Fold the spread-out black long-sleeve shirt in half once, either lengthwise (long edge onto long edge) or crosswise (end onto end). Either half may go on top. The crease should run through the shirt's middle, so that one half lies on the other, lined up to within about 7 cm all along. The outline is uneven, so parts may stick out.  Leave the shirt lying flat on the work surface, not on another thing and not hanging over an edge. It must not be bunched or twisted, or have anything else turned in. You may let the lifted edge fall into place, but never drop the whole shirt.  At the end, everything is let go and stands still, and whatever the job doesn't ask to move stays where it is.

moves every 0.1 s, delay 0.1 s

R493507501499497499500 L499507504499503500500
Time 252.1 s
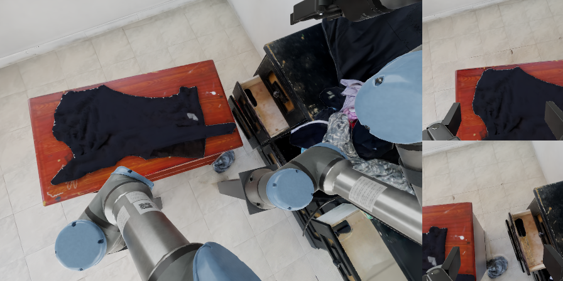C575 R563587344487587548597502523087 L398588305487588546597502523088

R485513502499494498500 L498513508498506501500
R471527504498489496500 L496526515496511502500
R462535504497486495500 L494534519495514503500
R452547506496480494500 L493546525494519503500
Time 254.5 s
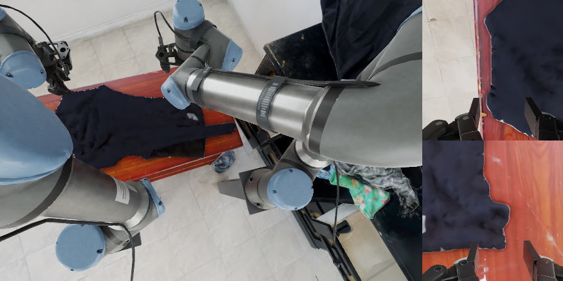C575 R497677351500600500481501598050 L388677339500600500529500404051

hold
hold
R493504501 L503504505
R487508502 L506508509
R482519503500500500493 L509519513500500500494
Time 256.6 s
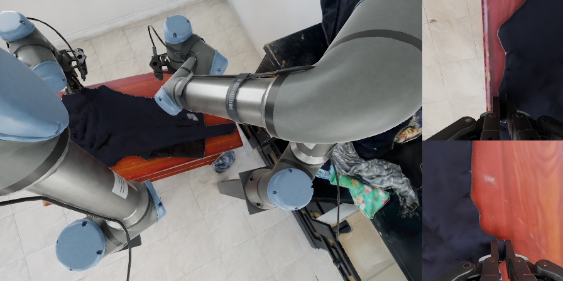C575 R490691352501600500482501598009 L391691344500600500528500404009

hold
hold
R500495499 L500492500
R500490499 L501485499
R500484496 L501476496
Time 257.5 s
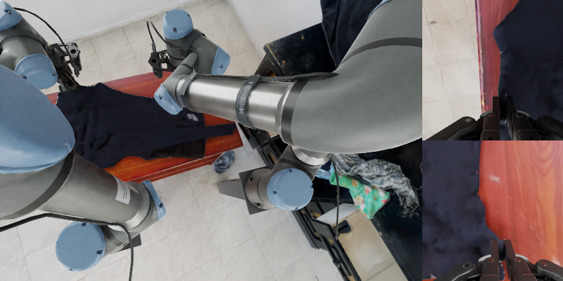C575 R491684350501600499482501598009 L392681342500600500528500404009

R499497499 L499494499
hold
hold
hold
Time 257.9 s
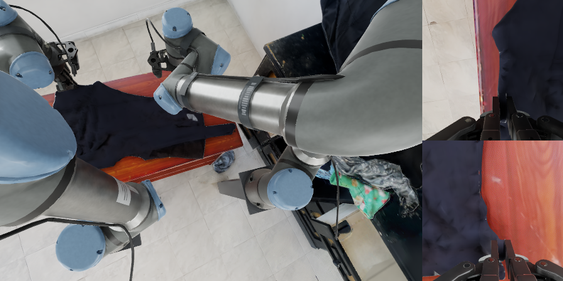C575 R491683350501600499482501598009 L392679341500600500527500404009

hold
R500493499 L499490497
R500487497 L499480493500501500491
R500475493 L500465485500502500491
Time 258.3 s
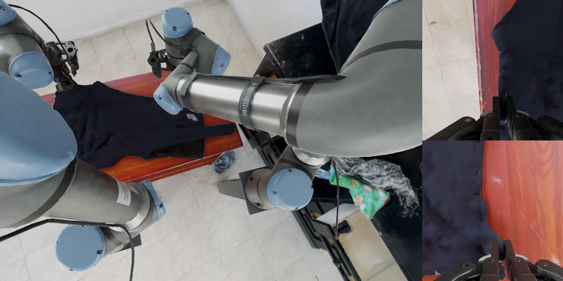C575 R490683350501600499482501598009 L392678341500600500528500404009

R499469490 L500458480500503500491
R499462484501499501490 L501452471500504500491
R499460480 L502452465500504500491
R501460472 L503454458500504500491
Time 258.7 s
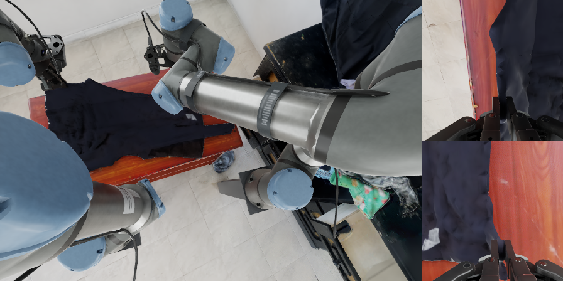C575 R490671345500600500482500598009 L392662333500600500524500403009

R501462468 L503458454
R502468461 L504467448500502500491
R503474456 L505473445500502500491
R506489450 L507490441
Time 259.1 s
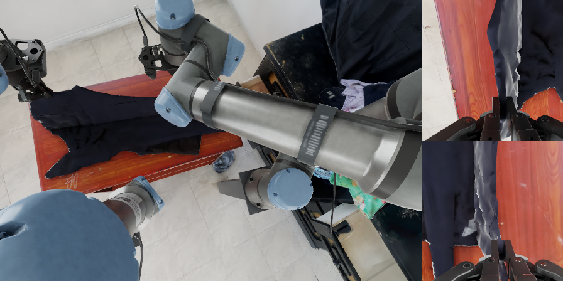C575 R491658333500600500481500598009 L394647316500600500520500402009

R507500448 L508501440500502500491
R508518449 L510519442
R508526453 L510527446
R508536459 L510538451500502500491
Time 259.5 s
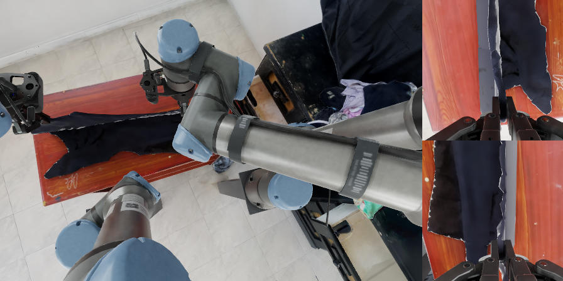C575 R493659315500600500481500598009 L397649295500600500518500402009

R507538465 L509542454
R506541473 L509546458500503500491
R505541478 L509548460500502500491
R504536484 L508546466500503500491
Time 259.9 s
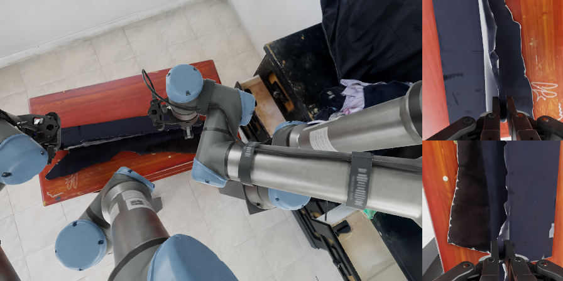C575 R496673302500600500481500598009 L400664278500600500516500401009

R502531487 L506542470500503500491
R501522491 L504534478
R502519493 L504529482
R502512496 L503521489
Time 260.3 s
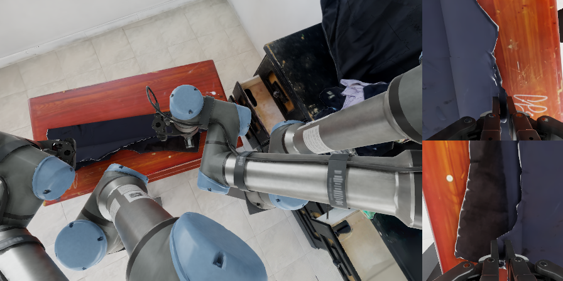C575 R496683298499600500481500598009 L402678268500600500513500401009

R502509497 L502516492500501500491
R501504498 L501508497
R501503499 L501504498
hold
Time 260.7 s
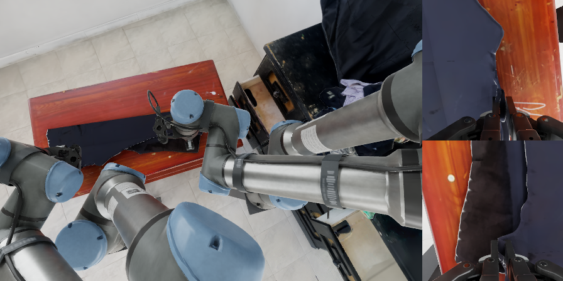C575 R497686297499600500481500598009 L402683266500600500512500401009

hold
hold
hold
R501500500500499499524 L500501499499500499525
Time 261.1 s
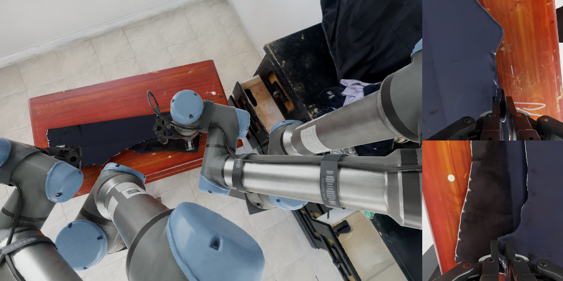C575 R497686297500600500481500598009 L402683266500600500512500401009

R501500500500499499524 L500501500499500499525
R501500500500500499524 L500500500500500500525
R499500500500500500514 L500499501501500501513
hold
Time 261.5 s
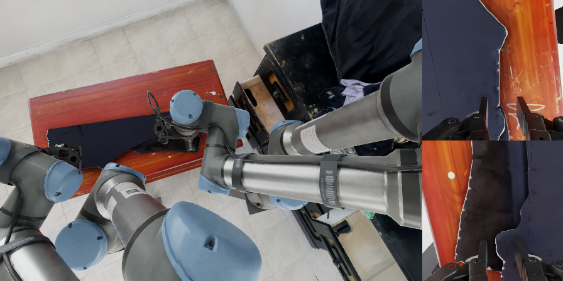C575 R497686297501600500481500598032 L403683266500600499512499401033

hold
hold
hold
hold
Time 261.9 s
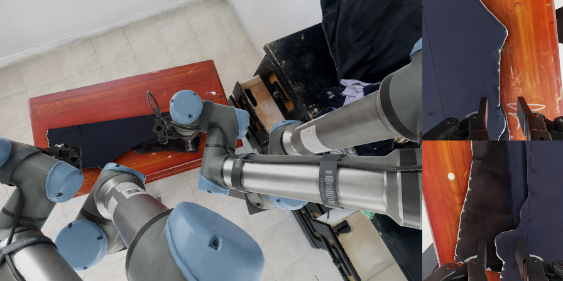C575 R497686297500600500481500598034 L403683266500600500512500401034

hold
hold
hold
R500489501 L499490500
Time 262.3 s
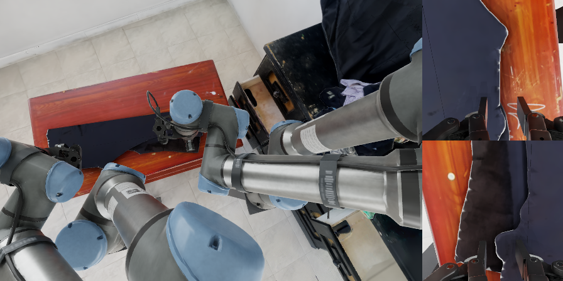C575 R497686297501600500481500598034 L403683266500600500512500401034

R500478501 L499480501
R502456505500500501509 L495459504500500500510
R504443509500501501509 L493448507500500500510
R507434518500501501520 L486440513500500500520
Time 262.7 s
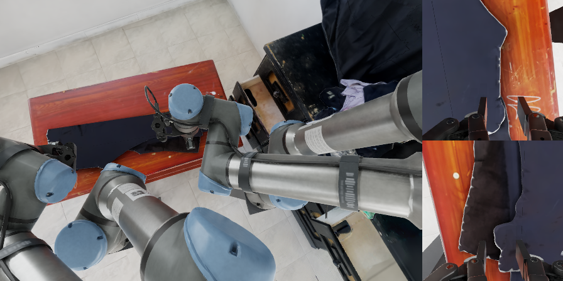C575 R497677297501600500481500598039 L402674266500600500512500401040

R510437523500500500511 L483443516500500500511
R512447526500500500515 L480451519500500500514
R512455526500500500505 L480459519
R509470521500500500506 L484474516
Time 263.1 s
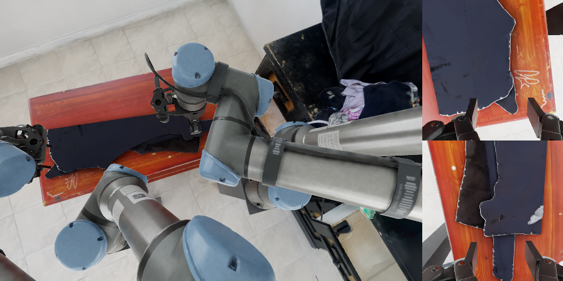C575 R501655305500600500481500598056 L396654272500600500512501401058

R507479517 L487481513
R504491508 L494492506
R502496504 L497496503
hold
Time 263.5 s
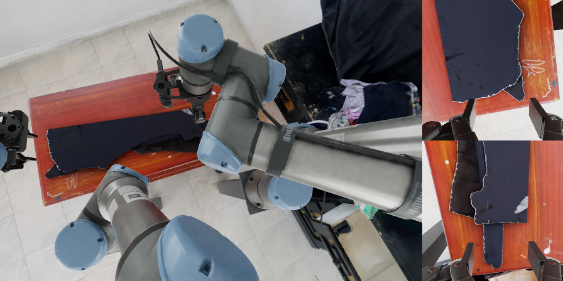C575 R503648311500600500481500598060 L391648276500600500512501401059

hold
hold
hold
hold
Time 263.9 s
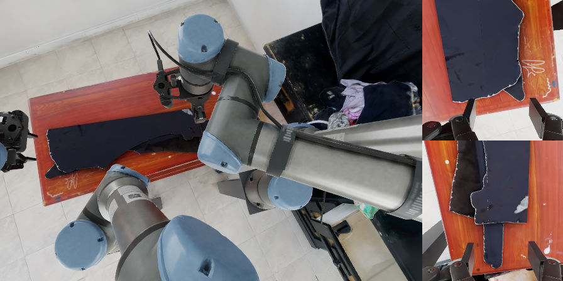C575 R503648311500600500481500598060 L391648276500600500512501401059

hold
hold
hold
hold
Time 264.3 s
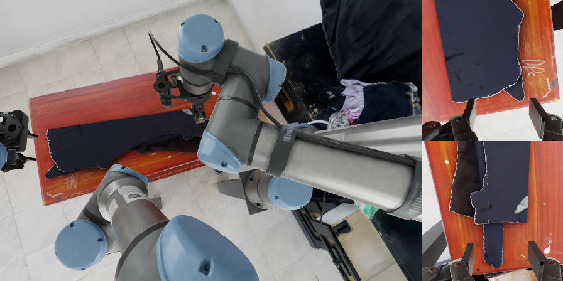C575 R503648311500600500481500598060 L391648276500600500512500401059

hold
hold
hold
hold
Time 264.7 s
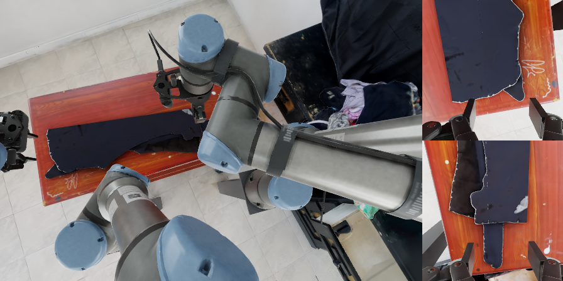C575 R503648311500600500481500598060 L391648276500600500512500401059

done
